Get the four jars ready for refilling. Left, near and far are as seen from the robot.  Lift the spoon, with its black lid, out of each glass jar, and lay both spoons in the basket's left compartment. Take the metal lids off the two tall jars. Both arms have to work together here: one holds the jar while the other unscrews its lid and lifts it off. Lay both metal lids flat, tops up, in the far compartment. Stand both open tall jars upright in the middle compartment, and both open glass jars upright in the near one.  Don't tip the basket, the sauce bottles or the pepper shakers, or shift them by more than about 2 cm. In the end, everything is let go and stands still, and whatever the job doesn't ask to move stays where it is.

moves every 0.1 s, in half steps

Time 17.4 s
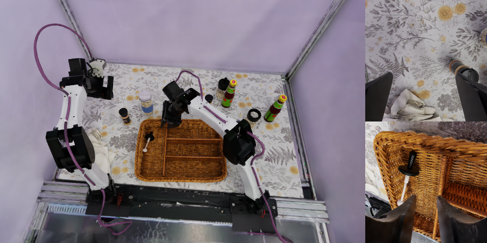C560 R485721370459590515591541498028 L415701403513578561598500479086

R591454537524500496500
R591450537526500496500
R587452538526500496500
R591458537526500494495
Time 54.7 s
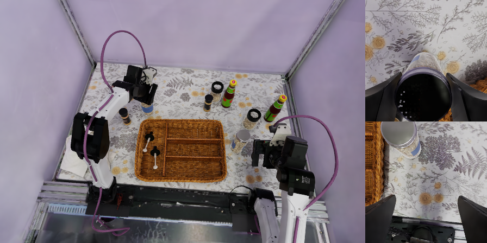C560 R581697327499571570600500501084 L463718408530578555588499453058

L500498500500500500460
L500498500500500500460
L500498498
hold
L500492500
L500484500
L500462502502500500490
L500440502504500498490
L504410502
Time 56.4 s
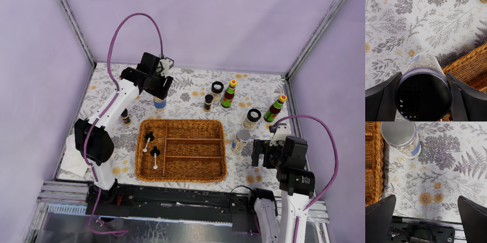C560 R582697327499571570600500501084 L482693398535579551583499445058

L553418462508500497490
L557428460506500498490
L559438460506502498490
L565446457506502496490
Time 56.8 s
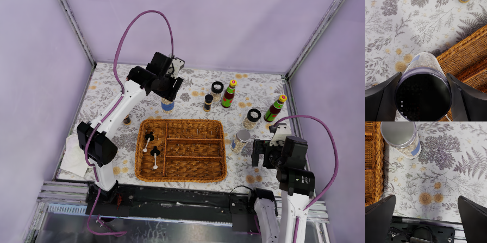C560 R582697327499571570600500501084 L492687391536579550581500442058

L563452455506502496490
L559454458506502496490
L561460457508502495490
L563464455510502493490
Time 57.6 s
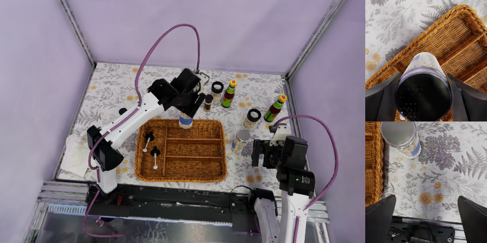C560 R582697327499571570600500501084 L513686371539580546576500435058

L561488455508500495490
L563492455508500495490
L563490457508498493490
L565490457509498491490
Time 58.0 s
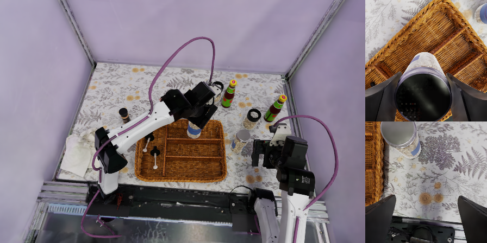C560 R582697327499571570600500501084 L522690361539581543573501432058

L567488459509500491490
L565486463509500489490
L551478482509498489490
L545474491511496487490
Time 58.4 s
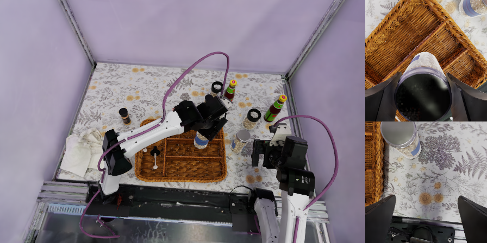C560 R582697327499571570600500501084 L529694352538583541571502430058

L542466497513494485490
L542462497513496485490
L544464493511498485490
L540464497511498485490
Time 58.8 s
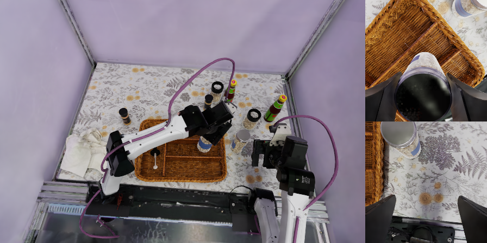C560 R582697327499571570600500501084 L534697348538583541571502429058

L534462503511498485490
L529462510511496485490
L525466512511496485490
L525470512511496485490
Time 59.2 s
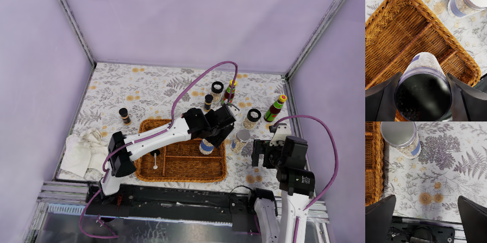C560 R582697327499571570600500501084 L536697347539582541571502429058

L523474512511496485490
L519478511509496487490
L515478511509496491490
L511472513509498491490
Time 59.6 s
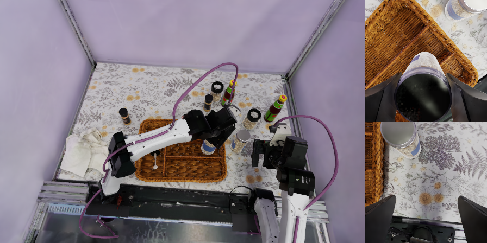C560 R582697327499571570600500501084 L537698346540581542571501429058

L511470513509498491490
L511470513509498491490
L511470513509498491490
L511470513507498491490
L509472511507498491490
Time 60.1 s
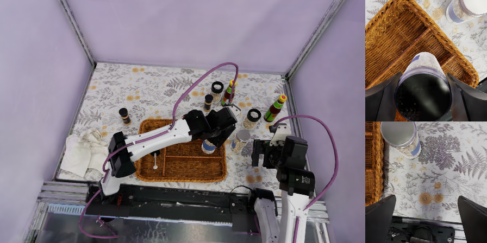C560 R582697327499571570600500501084 L537697347541580544571502430058

L509474507505500492490
L506480506504500494490
L502486502
L500488500
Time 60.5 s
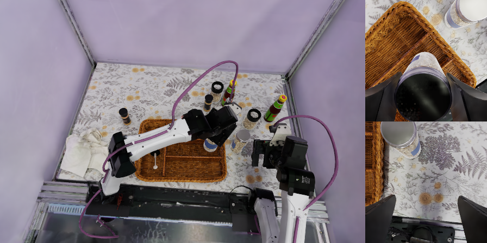C560 R582697327499571570600500501084 L539696348543578545572501430058

L498494500
L496496500
L498496500
L498496500
L496496500
L498496500
L498496500
L498496500
L498496498
L498496498
L498496498
L498496500
L498496500
L498496498
L500502498
L502508498
L502516498
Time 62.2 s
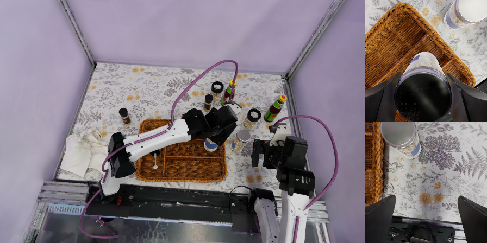C560 R582697327499571570600500501084 L539695348543578546572501430058

L504524500
L504532500
L504538500
L504540498
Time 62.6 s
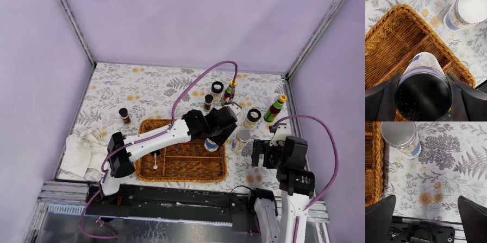C560 R582697327499571570600500501084 L539696348544577546572501430058

L504540498
L504540498
L502540496
L502538496
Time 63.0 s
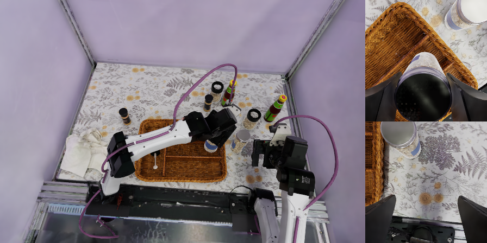C560 R582697327499571570600500501084 L539700349543578546572501430058

L502536496
L502534496
L502534496
L502536494
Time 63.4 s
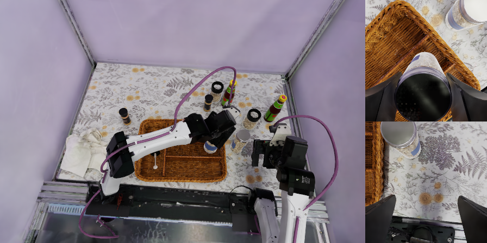C560 R582697327499571570600500501084 L539702349543578546572501430058

L502536494
L502538494
L502532494
L502532494
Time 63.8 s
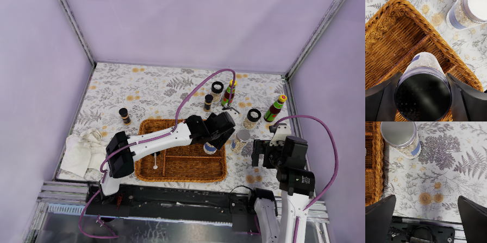C560 R582697327499571570600500501084 L539705349543578546572501430058

L502532494
L499536492
L497540492
L499540492
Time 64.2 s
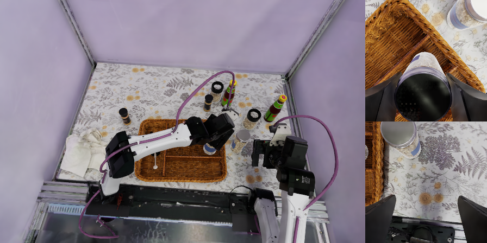C560 R582697327499571570600500501084 L539708349543578546572501430058

L499538492
L501536492
L501536492
L501536492
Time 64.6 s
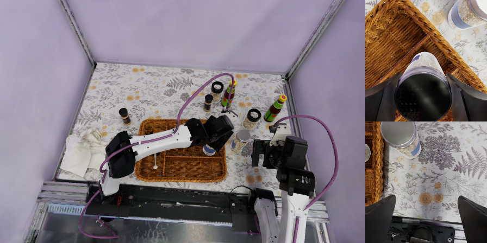C560 R582697327499571570600500501084 L539711349543578546572501430058

L501538492
L499536492
L499536490
L497536490
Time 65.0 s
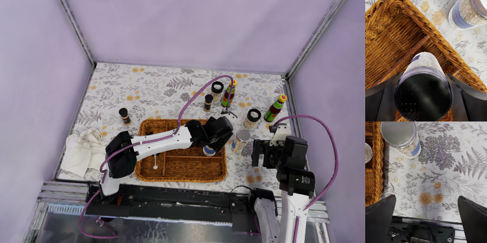C560 R582697327499571570600500501084 L540713349544577546572501430058

L499540490
L497542492
L497540492
L499540492
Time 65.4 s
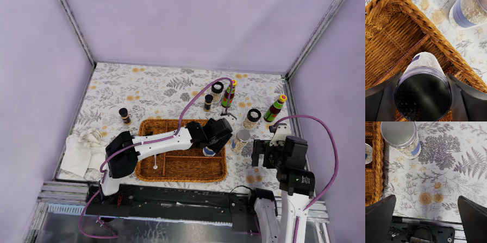C560 R582697327499571570600500501084 L540716349544577546572501430058

L497542492
L497546492
L495552490
L495558490498500506490
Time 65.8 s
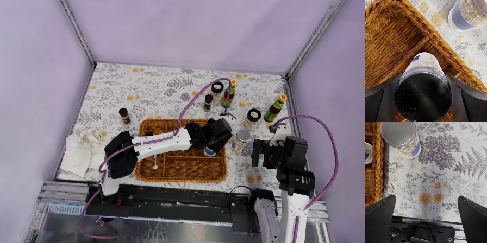C560 R582697327499571570600500501084 L540716349546576546572500430058

L500500500500500500490
hold
hold
hold
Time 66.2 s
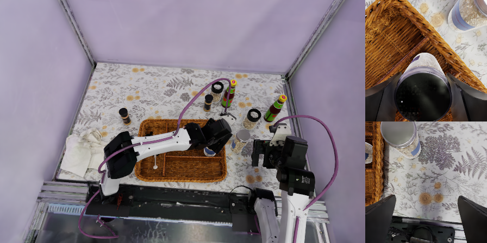C560 R582697327499571570600500501084 L540715349546575547572500430058

R498498502498502500500 L502502500500500500518
R496498506494504500500 L502504500500500500518
R493496517484512499500 L500494498500500500517
R490492527476518500500 L494490494
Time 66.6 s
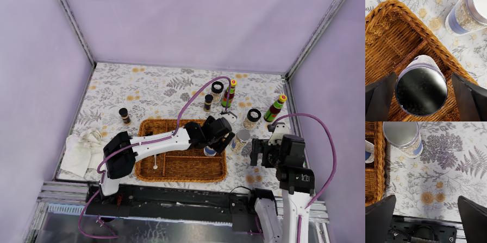C560 R580697328498574568600501501084 L541712350548573548571498430075

R491488539468530500500 L485478489500498504500
R497488542462540501500 L475466482500498504500
R501492544460546503500 L464472475508494499500
R501494542460548503500 L458484469516492495500
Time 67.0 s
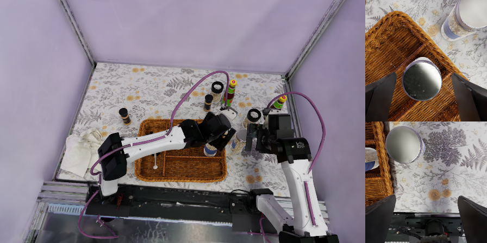C560 R577695337505585552599502488084 L540701349553568551572497430075

R501498540462548505500 L455516465525488488500
R499500538464548507500 L459546467529484484500
R495502534468548506500 L472562476535480479505
R488502531469550508500 L487558483536478473505
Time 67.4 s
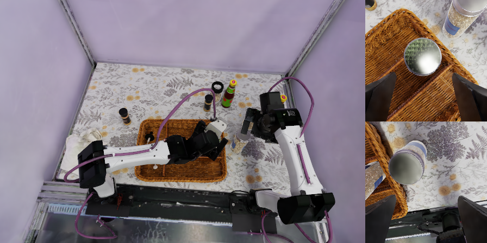C560 R576696347510593534594502466084 L534702342557554562574500432078

R478506522471552508500 L497550488540478469505
R467506512471552510500 L503542490542476467500
R454506499475552510495 L500548496542474469500
R445504490475554510495 L496556502540474473500
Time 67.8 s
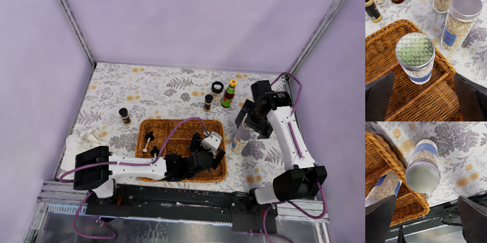C560 R570698352510597521584503445082 L535705338559530575579498438081

R432504479477556510495 L493574517537474479500
R424502474479558510500 L492592527531476488500
R420504470479560512500 L495590534528480494500
R417502468479562512500 L497580534524486496500
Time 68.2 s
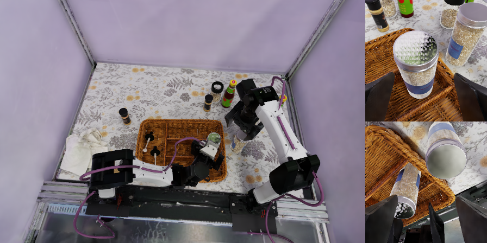C560 R558699352509599513568503427079 L537712341554512583584498446081

R420502470481562513500 L499568536520492497500
R426502471481558511500 L497566536516494501500
R442502472483548509500 L490564531511496507500
R452500475485542509500 L488566525507498512500
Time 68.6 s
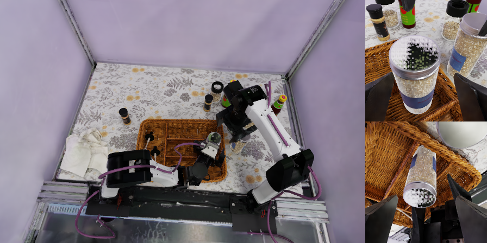C560 R548700350505600508551504414079 L540713345552502585585496448081

R462500477484534507500 L489562515505500514500
R466498476486530505500 L491564509503502514500
R470500478486524505500 L491568509501502518500
R476500478486520503500 L491570509499502518500
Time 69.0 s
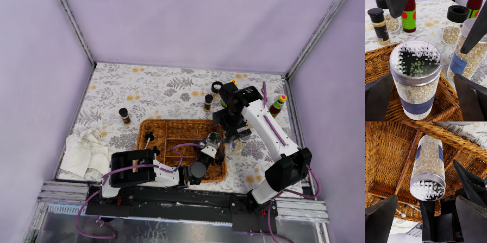C560 R542700350502600505536504407079 L540713347551498586586495449081

R482500479488516501500 L488570507499502520500
R482500479488514501500 L490570507499502520500
R482500479488512501500 L493572509501502520500
R482500479488512501500 L493572511501502520500
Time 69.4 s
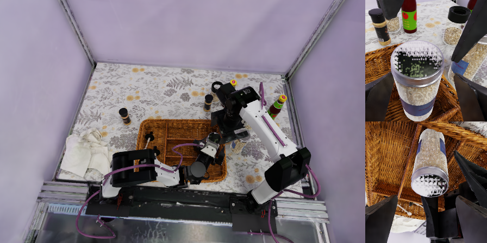C560 R540700349501600505531504405079 L540713347551497586586495449081

R489502481488510501500 L493570509499502518500
R493500482488506499500 L492564507499502518500
R497500484490504499500 L494560502499504518500
R499500484490502499500 L494562502499504518500
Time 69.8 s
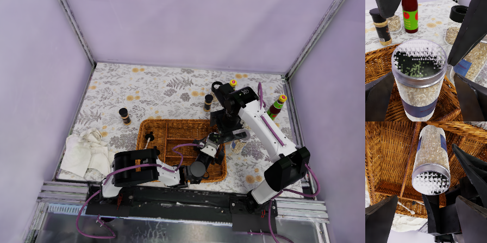C560 R538700349500600504527504404079 L540715348550497586586495449081

R499500482490500499500 L494562502499504518500
R499500482490500499500 L494558502497502518500
R501500484490498497500 L492542501499502514500
R501500486492500497500 L492522499499502508500
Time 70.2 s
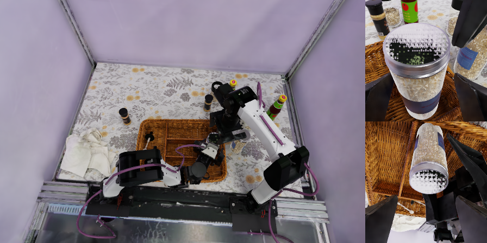C560 R538700348500600501527501404079 L540720349552500586586500448081

R503500490 L492516499498502506500
R503500492 L492514499
R502500496 L494510500
L496504500
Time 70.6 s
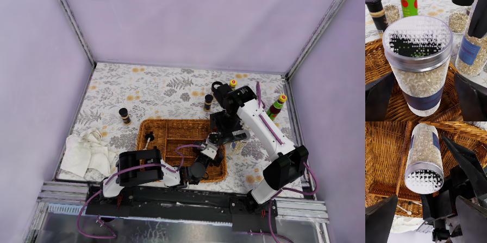C560 R538700347501600499526499404079 L539722348552501585585501448081

hold
hold
hold
hold
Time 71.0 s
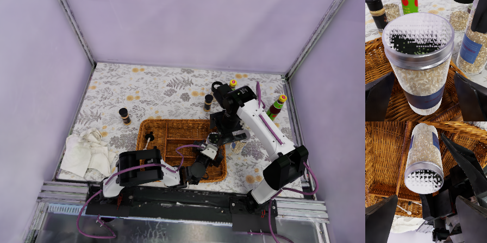C560 R538700347501600499526499404079 L539722348552502585585502448081

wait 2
R498504502 L498496500
R496508502 L494496500
R494516502 L496496500
R490524505502498502500 L498494500
R492532505 L502490500
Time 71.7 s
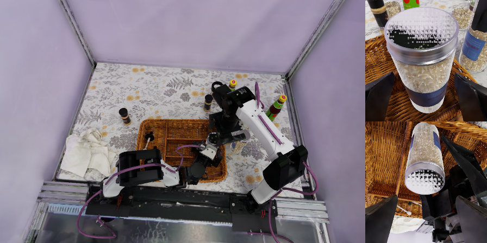C560 R537701347501600499527499404079 L538724349552503585585503448081

R494534504 L502488500
R496530504 L502488500
R496528504 L502488500
R496522504 L502490500
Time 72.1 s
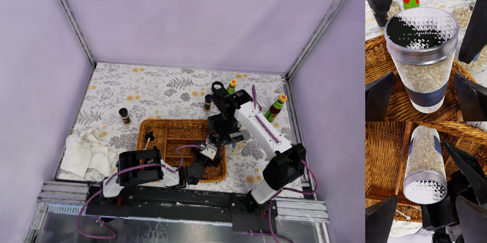C560 R537706347501600498527498404079 L538724349552503585585503448081

R496516502 L502490500
R498510502 L502490500
R500506500 L502490500
R500504500502500502460 L502490500502500496460
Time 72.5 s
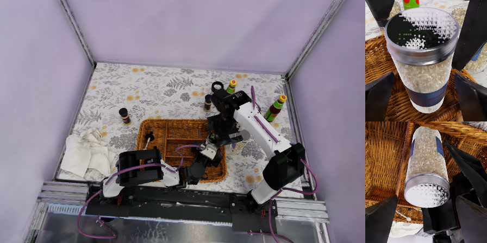C560 R536707348501600499527499404073 L538723348552503585585503448075

R500504500502500502460 L502490500502500496460
R500504498502500502460 L502492500500500498460
R502504498500500500460 L500494500502498498460
R502504498500500500460 L500494500502498498460
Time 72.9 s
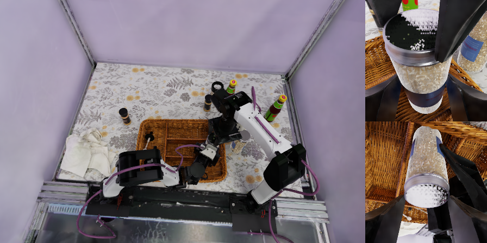C560 R536707347500600500527500404059 L538723348553502585585503447058

R502504500500500500460 L500494502500498498460
R502504500 L500494502
R500504500 L500494502
R500504500498484498490 L500494502
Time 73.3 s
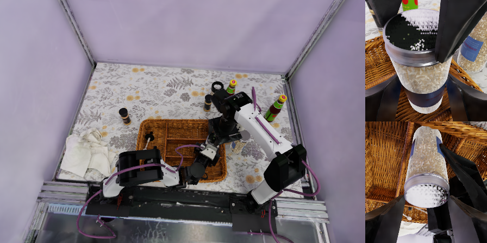C560 R536707347500600500527500404059 L538723348553502585585503447058

R500504500498468498490 L500494502
R500502500498442498490 L500494502
R500502500498420498490 L500494502
R500502502498396498490 L500496502
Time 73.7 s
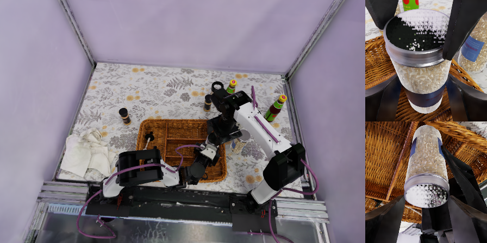C560 R536707347500600501545501410059 L538723348552502585585503448058

R502504500498380498490 L502496500
R502502500498366498490 L504496500
R502502500500358496490 L504496500
R502504500500354496490 L504496500
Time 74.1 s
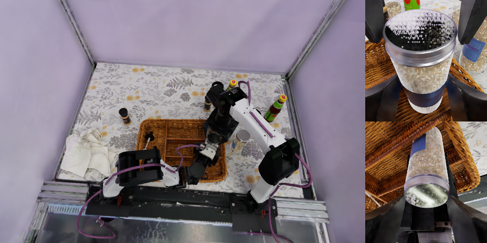C560 R536707347499600501586501449059 L538723349551503586586502449058

R504504498498354496490 L504496500
R504504500498360496490 L504496500
R504504500498366496490 L504496500
R504504500496384496490 L504496500
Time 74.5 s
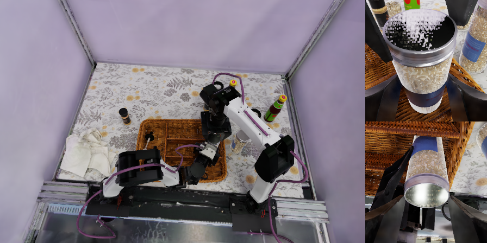C560 R536707347499600502599501510059 L538723349551503586586502449058

R504504500496398494490 L504496498
R504498500496430494490 L504496500
R504492500496456496490 L504496500
R502484502498476498490 L504496500
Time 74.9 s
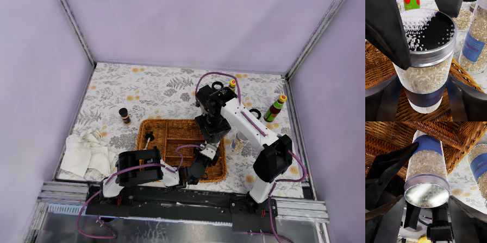C560 R536707347499600502591500541059 L538723348552503586586502448058

R502478500500486500490 L504496500
R500474502502490500490 L502496500
R500478502502492500490
R498474502504494502490
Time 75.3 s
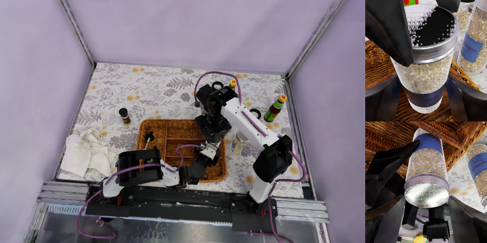C560 R537706347499600502590500544059 L538723348552502585585502448058

R498470502506496504490
R498466504508496503490
R498464504508496503490
R498466502508496503490
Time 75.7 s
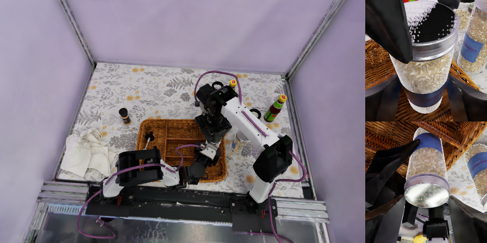C560 R537705347499600503590500544059 L538723348552502585585502448058

R498470502508496503490
R498472504508496503490
R498474504506496504490
R498474504506496504490
